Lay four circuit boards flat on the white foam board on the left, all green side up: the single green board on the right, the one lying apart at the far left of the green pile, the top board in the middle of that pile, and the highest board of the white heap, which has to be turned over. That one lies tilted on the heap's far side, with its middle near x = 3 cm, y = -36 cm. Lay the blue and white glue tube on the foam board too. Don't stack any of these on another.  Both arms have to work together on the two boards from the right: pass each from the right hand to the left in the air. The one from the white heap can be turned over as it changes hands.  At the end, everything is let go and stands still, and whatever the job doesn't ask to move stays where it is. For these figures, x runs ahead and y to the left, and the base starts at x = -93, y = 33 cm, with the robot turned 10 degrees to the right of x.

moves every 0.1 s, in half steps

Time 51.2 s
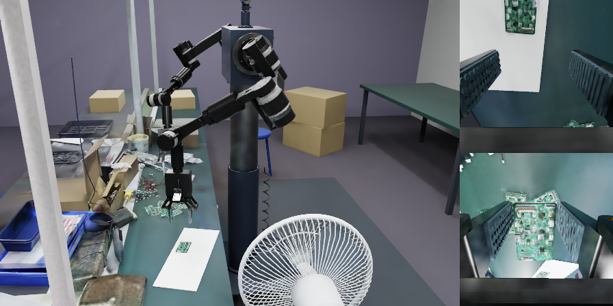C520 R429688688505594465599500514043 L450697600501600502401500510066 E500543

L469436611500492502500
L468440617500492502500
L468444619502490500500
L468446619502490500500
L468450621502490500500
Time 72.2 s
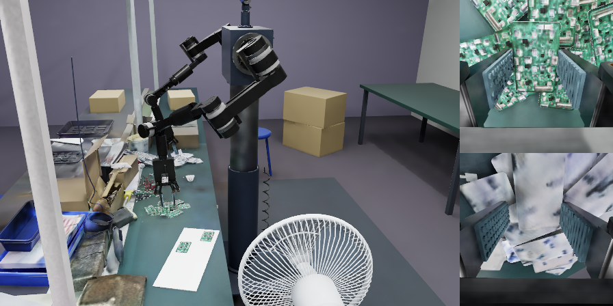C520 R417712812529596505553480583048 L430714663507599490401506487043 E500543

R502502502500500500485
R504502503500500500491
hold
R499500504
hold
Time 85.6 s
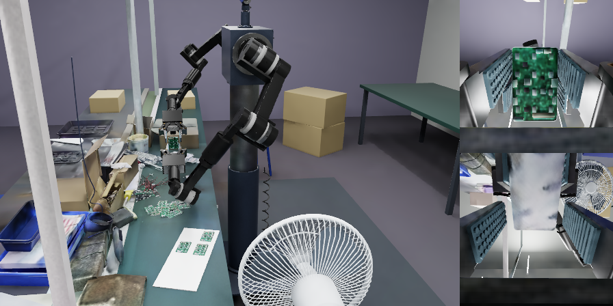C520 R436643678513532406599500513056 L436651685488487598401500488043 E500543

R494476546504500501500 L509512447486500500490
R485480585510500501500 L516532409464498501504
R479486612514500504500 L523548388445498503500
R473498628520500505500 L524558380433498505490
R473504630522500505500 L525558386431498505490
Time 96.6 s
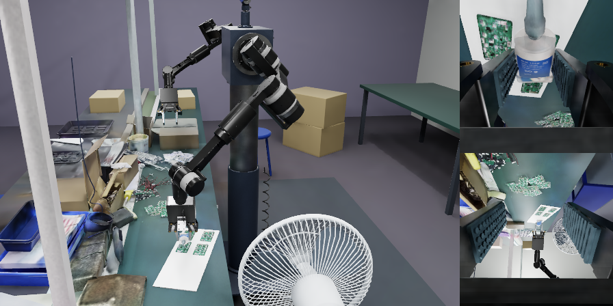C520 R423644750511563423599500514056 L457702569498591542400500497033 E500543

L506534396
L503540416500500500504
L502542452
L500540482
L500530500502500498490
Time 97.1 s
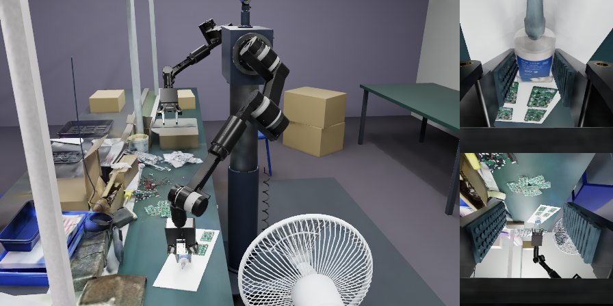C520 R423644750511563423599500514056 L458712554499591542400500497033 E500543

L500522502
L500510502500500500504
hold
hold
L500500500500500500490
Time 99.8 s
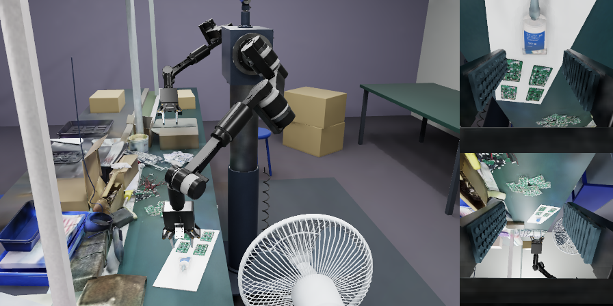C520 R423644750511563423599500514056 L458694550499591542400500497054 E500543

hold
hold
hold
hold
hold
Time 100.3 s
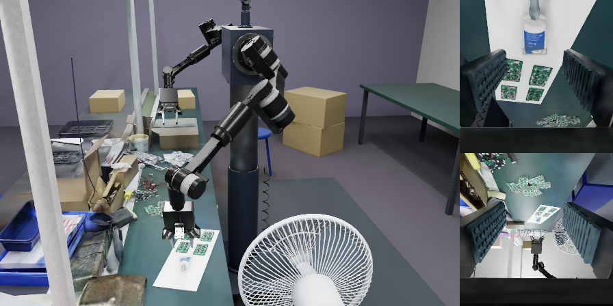C520 R423644750511563423599500514056 L458694550499591542400500497054 E500543

hold
hold
hold
hold
hold
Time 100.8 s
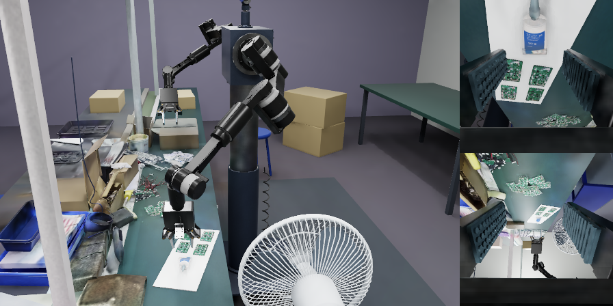C520 R423644750511563423599500514056 L458694550499591542400500497054 E500543

done
